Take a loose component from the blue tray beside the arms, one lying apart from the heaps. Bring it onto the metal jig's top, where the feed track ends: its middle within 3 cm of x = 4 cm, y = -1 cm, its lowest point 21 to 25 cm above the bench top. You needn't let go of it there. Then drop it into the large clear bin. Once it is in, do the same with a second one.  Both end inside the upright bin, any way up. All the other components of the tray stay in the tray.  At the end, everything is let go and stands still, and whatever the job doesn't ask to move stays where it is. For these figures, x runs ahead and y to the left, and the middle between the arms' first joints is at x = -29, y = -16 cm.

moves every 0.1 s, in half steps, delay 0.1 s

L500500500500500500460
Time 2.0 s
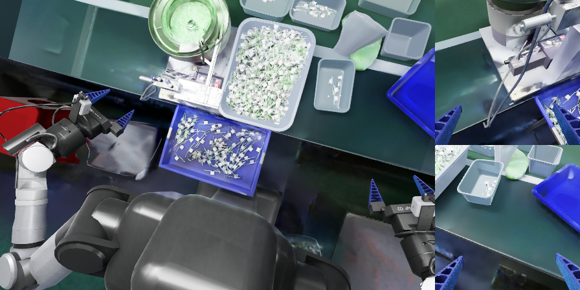C599 R590699225491560580599498513104e557640119 L393699283552558563577499437103e363647175

L502502501500500500460
L502502501500500500460
L500500500500500500460e504514499
L499500502500500500470e504514499
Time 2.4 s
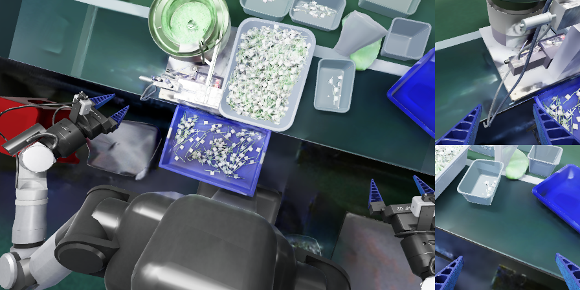C599 R590699225491560580599498513104e557640119 L393699282552558562577499436043e363647175

L501498502500500500485
hold
hold
hold
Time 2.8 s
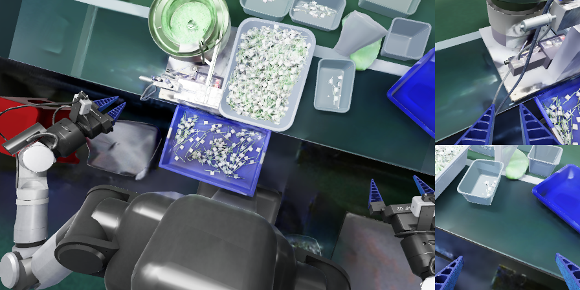C599 R590699225491560580599498513104e557640119 L393699283552558563577499437029e363648175

hold
hold
hold
L506504500e502504501
L522516496498508499500e500510508
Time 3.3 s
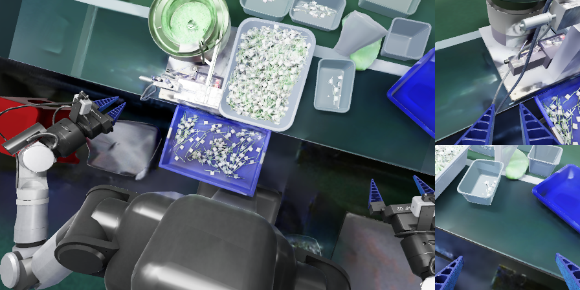C599 R590699225491560580599498513104e557640119 L394699283552558563577499437029e363649175

L547532491496516501500e494514519
L565546484493524504500e491518529
L587554476490532505500e491524539
L600562465489540507500e490528547
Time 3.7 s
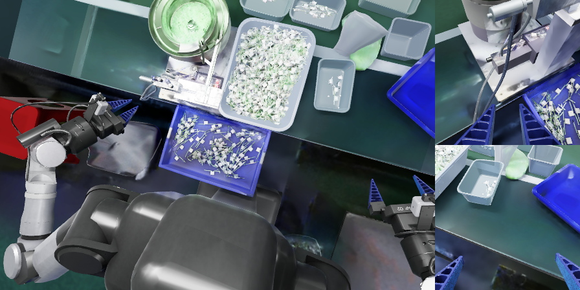C599 R590699225491560580599498513104e557640119 L406708280559563550566498425029e362652181

L607566455489546509500e490528555
L606568444490550514500e491528560
L600566436493554517500e493526565
L591566427494556519500e494524569
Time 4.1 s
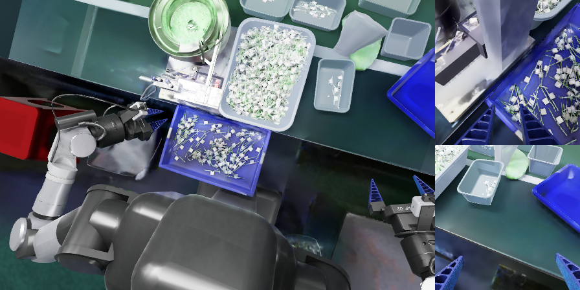C599 R590699225491560580599498513104e557640119 L427723269565572523536497407029e360658192

L575564424496558522500e497520572
L556560423499560525500e499516575
L536556427504560528500e501510573
L518552432506558529500e502506570
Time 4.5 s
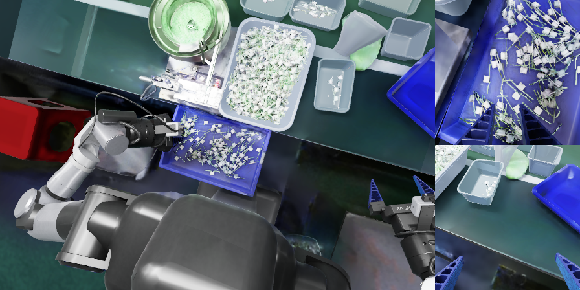C599 R590699225491560580599498513104e557640119 L438736254554584497495500400029e360661207

L498546443508556529500e503500568
L482542455510552530500e504496564
L470536468512548529500e505492560
L464528479512544529500e505490554
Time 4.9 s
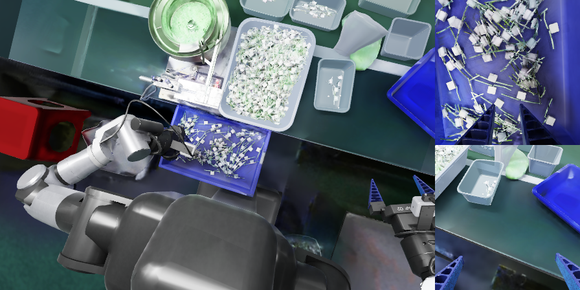C599 R590699225491560580599498513104e557640119 L435745245531594488458502409029e361661220

L460522488513540527500e506488550
L462516495512534522500e505486541
L463512499511528520500e503486532
L468508503508522515500e503488526
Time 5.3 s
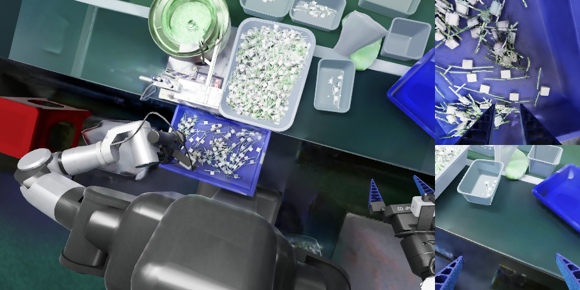C599 R590699225491560580599498513104e557640119 L427749244511599492436501423029e362659228

L476504503507516512500e501490517
L484502504504510507500e501494511
L494500498e499496504
hold
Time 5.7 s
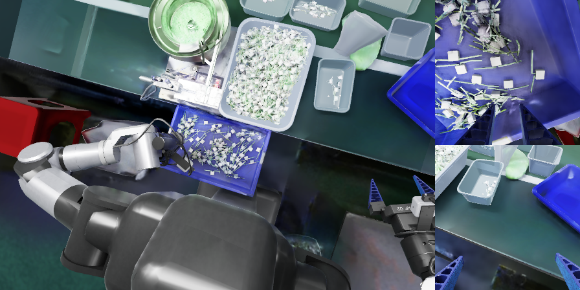C599 R590699225491560580599498513104e557640119 L423749245505600495431500428029e362658231

hold
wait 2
L501512498500496500500
L501522496500492500500
L501528496498492501500
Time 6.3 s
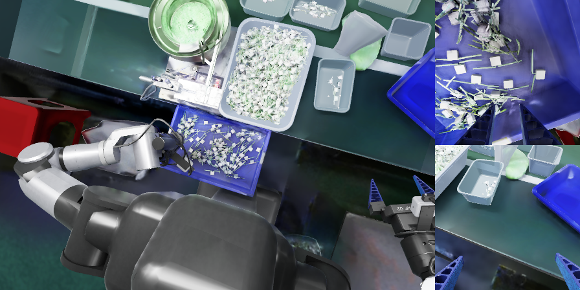C599 R590699225491560580599498513104e557640119 L424751245506600495432500426029e362658231

L501528496498494501500e508504515
L502526499500494500500e508500521
L498526501
L498528499
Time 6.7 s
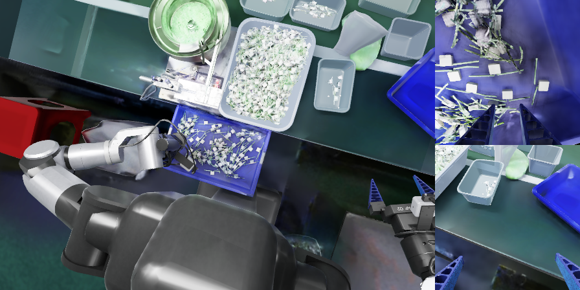C599 R590699225491560580599498513104e557640119 L424757244506600495435500424029e364660232

L502528499500498500500
L501526498
L499524498e508504515
L498520499e509500519
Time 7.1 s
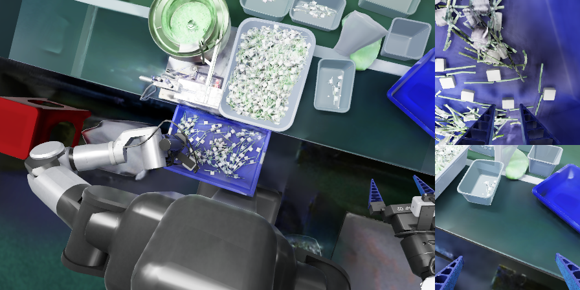C599 R590699225491560580599498513104e557640119 L425762243506600494436500423029e365662232

L497514503
L499508502
L502504501
L499502502499498502479
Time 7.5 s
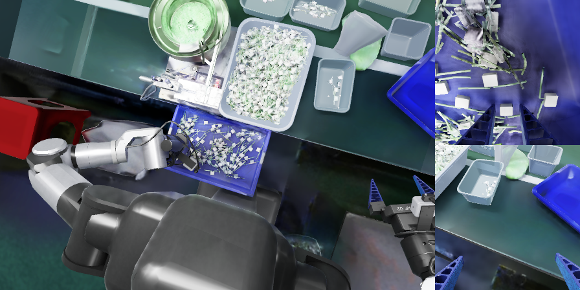C599 R590699225491560580599498513104e557640119 L424764243506600494436500424029e366662234

L499502502499498502479e503496511
L501502502500500500489e503496511
L499502502500500500495
L499500502500500500495
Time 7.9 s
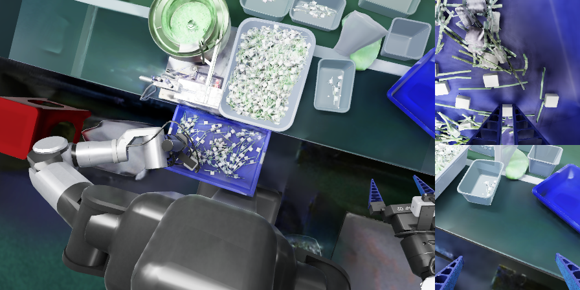C599 R590699225491560580599498513104e557640119 L424764243505600494436499423013e366662235

L499500502500500500495
L500494494
L500486487
L499474489
L499466496
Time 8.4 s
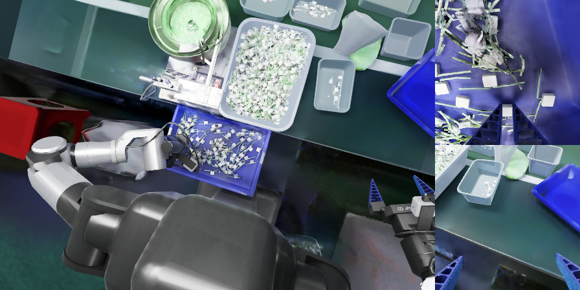C599 R590699225491560580599498513104e557640119 L424762242505600494436499423013e365661235

L499450504
L498436506
L500458506
L503486503
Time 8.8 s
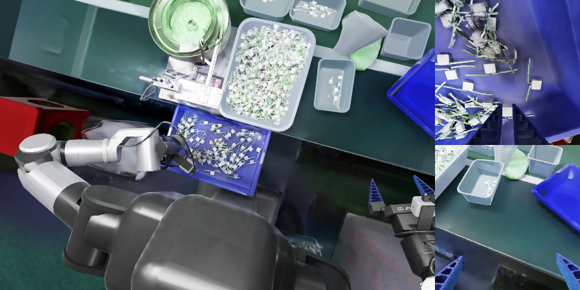C599 R590699225491560580599498513104e557640119 L424752242505600494436499423013e363655237

hold
hold
L506480500495494494490
L514462502489490488490
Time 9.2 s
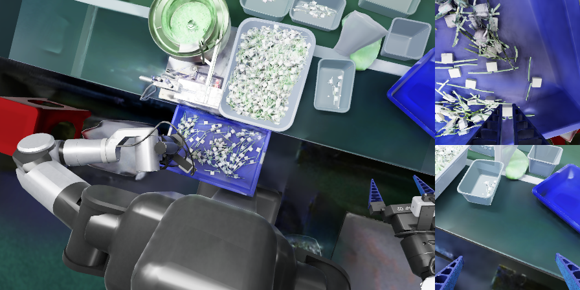C599 R590699225491560580599498513104e557640119 L424750242507599492437498422013e362652238

L521440513482488482490
L527426514479486479490
L531416522481482480490
L536412521481480480490
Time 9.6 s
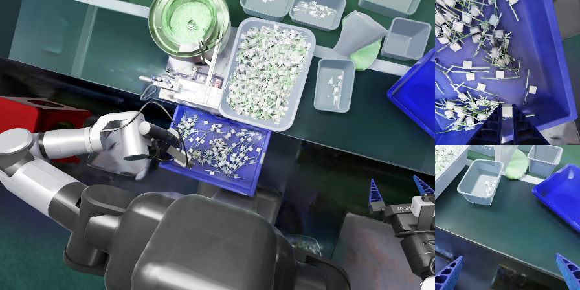C599 R590699225491560580599498513104e557640119 L429738242520596479445494417013e360641240

L542406527487480481490
L545404530490478485490
L554404535497480491490
L557408540503480497490
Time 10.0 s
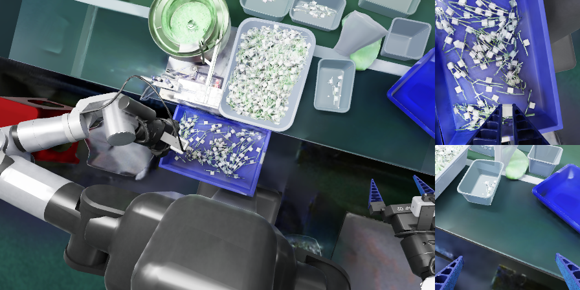C599 R590699225491560580599498513104e557640119 L439716248536590474460490409013e359628243

L555410548507484498490
L548414556507488496490
L545416567508490494490
L538418576507490496490
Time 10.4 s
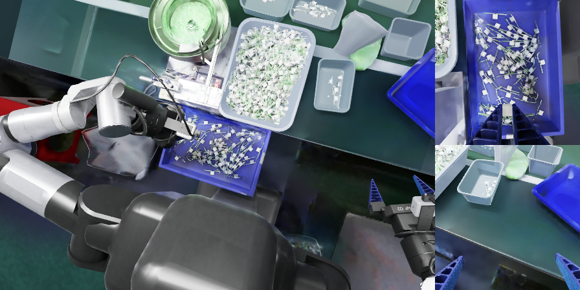C599 R590699225491560580599498513104e557640119 L448700257540589481469494405013e362626248

L535418579506492493490
L534420581506492493490
L527434571506494493490
L524444559504496493490
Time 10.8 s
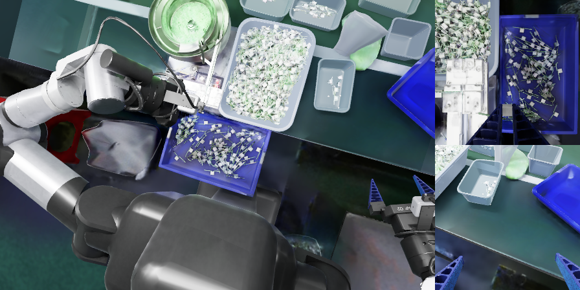C599 R590699225491560580599498513104e557640119 L456683274545588487474499403013e368627255

L517472542
L516492530
L510508522
L511512520
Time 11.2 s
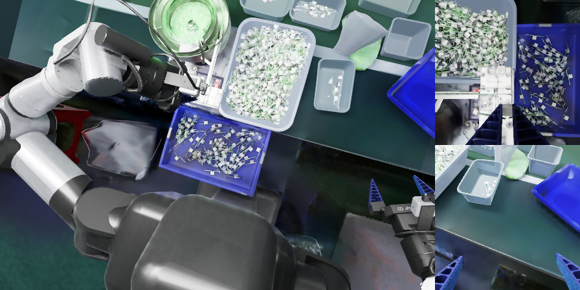C599 R590699225491560580599498513104e557640119 L459680281547588488475500403013e372629259

L508520517
L507524512
L504516507
L501518502
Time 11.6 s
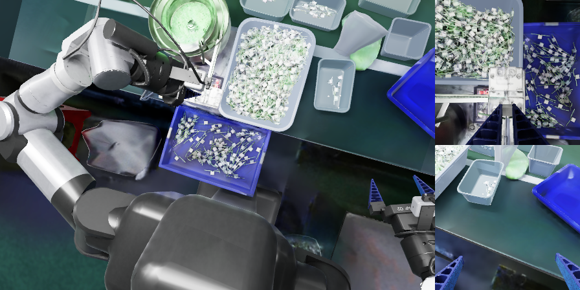C599 R590699225491560580599498513104e557640119 L461683283547588488475500403013e374631261

L503524505
L501524502
L500518500
L498514499
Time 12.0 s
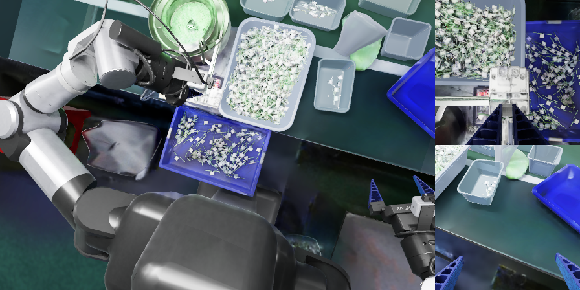C599 R590699225491560580599498513104e557640119 L461687284547588489475500403013e374633261

L499510498
L501506498
hold
hold
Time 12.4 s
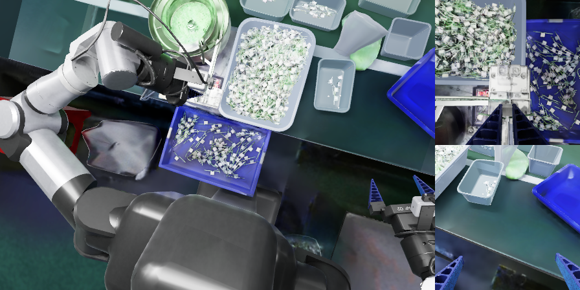C599 R590699225491560580599498513104e557640119 L461689284547588488475500403013e374633261

hold
L508490500
L516478501
L540464506
L558458507
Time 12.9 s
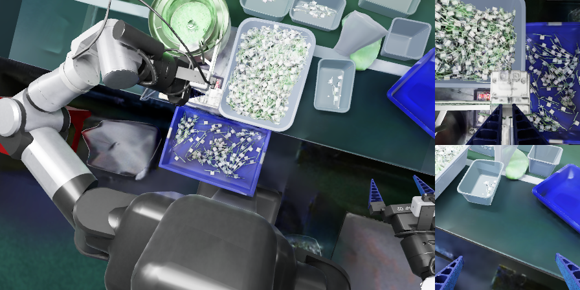C599 R590699225491560580599498513104e557640119 L465685284547588488475500403013e378633264

L557460506
L546466507
L525482505
L507494504
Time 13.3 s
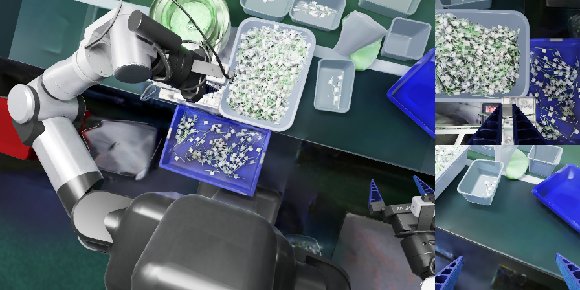C599 R590699225491560580599498513104e557640119 L475678285547587488475500403013e386633269

hold
hold
hold
L507512504499498502490e511506505
L532544512496492505490e535522515
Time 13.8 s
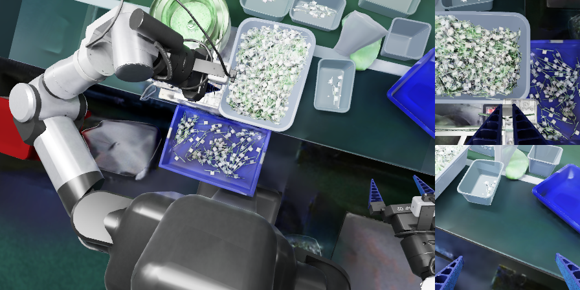C599 R590699225491560580599498513104e557640119 L475679286547588489476500403013e390635270

L562586514495488511490e570542525
L585622510497488516490e598556527
L594640499501490519490e615558520
L591640487506492523490e621554509
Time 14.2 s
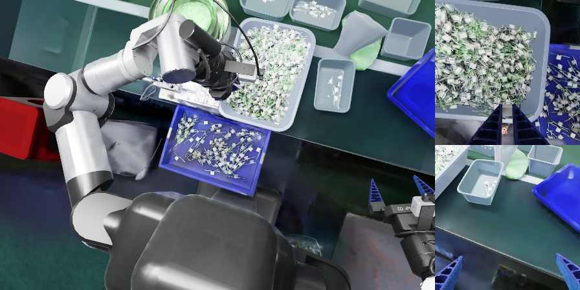C599 R590699225491560580599498513104e557640119 L491702289538592492485497401013e405643274

L581626480512496522490e615544499
L563596479514500517490e592532492
L536556486509502511490e557518492
L514522496505500504490e522506496
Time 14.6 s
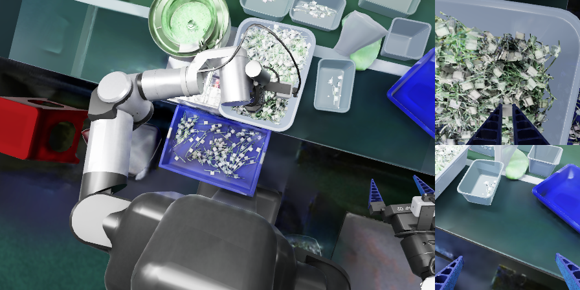C599 R590699225491560580599498513104e557640119 L504723285526596500486504401013e423651274

L504504501
hold
hold
hold
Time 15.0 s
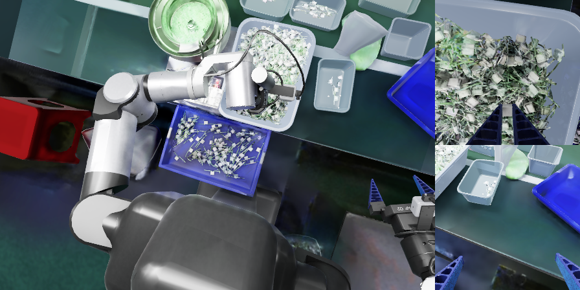C599 R590699225491560580599498513104e557640119 L504723285526597501486505401013e425651273

L500498500500500500516
L499498502500500500516
L496476486500500500513
L491456472
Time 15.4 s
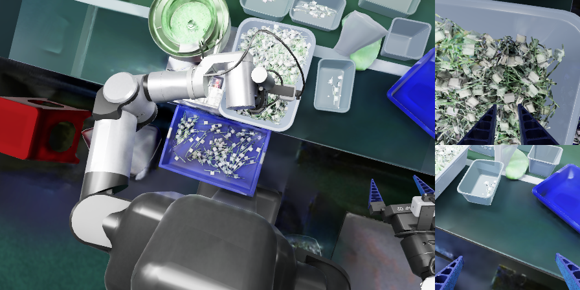C599 R590699225491560580599498513104e557640119 L504722284526597501487505401027e424651274

L498466479
L500490494
hold
hold
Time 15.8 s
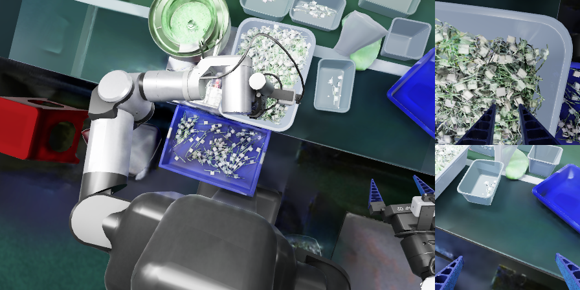C599 R590699225491560580599498513104e557640119 L503718281526596501486505401028e423649274

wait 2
L494500492499502502500e496502499
L482504470498510501500e484506499
L463506441496518501500e464512496
L444508415493522502500e448518493
L431508396493528502500e441520489
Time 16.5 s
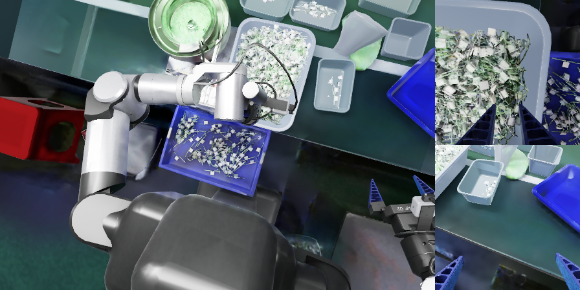C599 R590699225491560580599498513104e557640119 L496719271525597496476502403028e416651273

L425504388492530500500e436520485
L422498389492530500500e438516484
L426494399494526500500e446512484
L440494420496520501500e460510486
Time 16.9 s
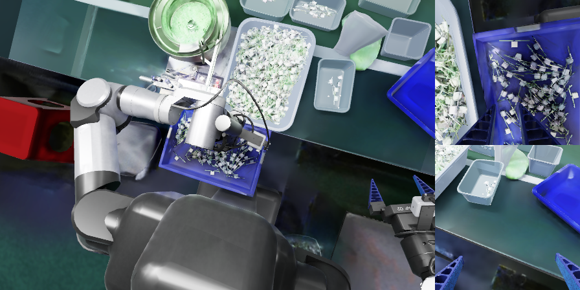C599 R590699225491560580599498513104e557640119 L480719249522597486457497410028e405654271

L463496449496512501500e476506491
L487498480e491502495
L497498495
hold
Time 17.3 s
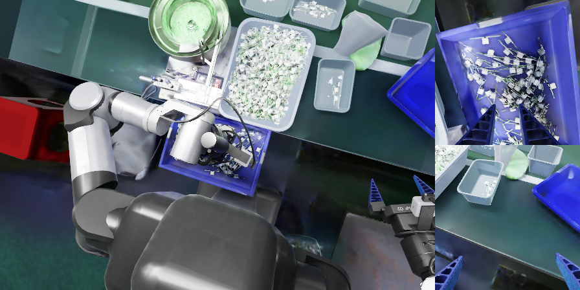C599 R590699225491560580599498513104e557640119 L476718243521596484452496412028e401655269

hold
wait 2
L496504501499496502500e495504496
L482518505496480505500e481512488
L462534510493460508500e462522474
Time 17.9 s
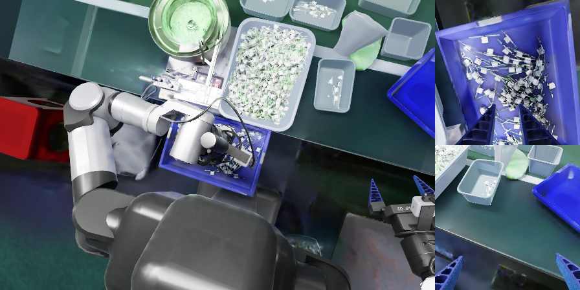C599 R590699225491560580599498513104e557640119 L474720243521597484458494410028e398656267

L439550509490446514500e445530461
L420560503488434519500e436532450
L401568498488424526500e430530440
L384570489489422530500e427524430
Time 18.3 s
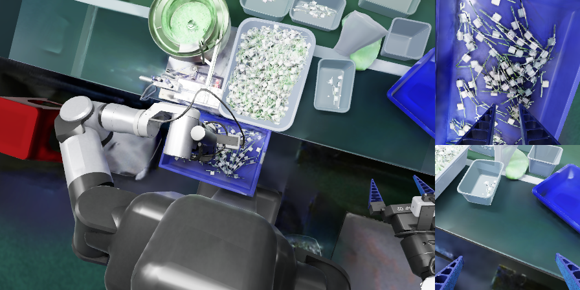C599 R590699225491560580599498513104e557640119 L458731245515598486506485401028e386661258

L373568477490424533500e428516426
L369562470492428535500e432506428
L375550463494436534500e443498433
L390538463498448529500e452492442
